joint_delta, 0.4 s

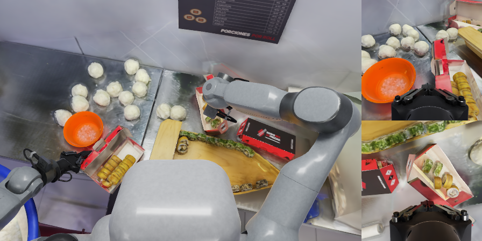R joints 57 62 -115 96 0 -6 -51, 576 -210 150, 36 -20 -91, 48 88 0, 0. L joints 147 -11 -80 -116 -58 8 12, 387 310 115, 62 -46 -64, -60 -80 0, 0. Camera -22 -46 1253, 43 1 -90, 0 -100 -1

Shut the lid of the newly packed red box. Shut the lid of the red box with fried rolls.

R479532518493517475492500 L503476493455508523484500
